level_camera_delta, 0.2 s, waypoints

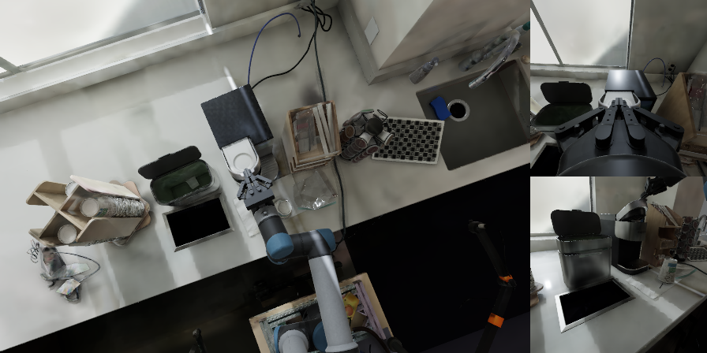R -58 1121 137, -37 44 82, 91 0 41, 1. Camera 1531, 0 99 11, 100 0 0

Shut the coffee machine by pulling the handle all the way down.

R508515487509501504499
